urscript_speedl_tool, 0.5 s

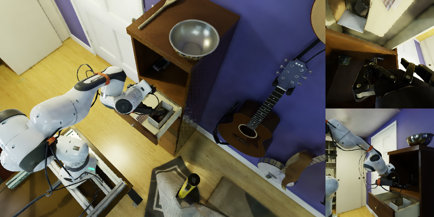R -99 996 657, 19 65 74, -98 8 18, 86. Camera 1284, 0 89 45, 100 0 0

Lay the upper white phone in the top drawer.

speedl(in_tool([-0.080, -0.015, 0.071, 0.01, -0.03, 0.14]), a=5)
rq_move(0)
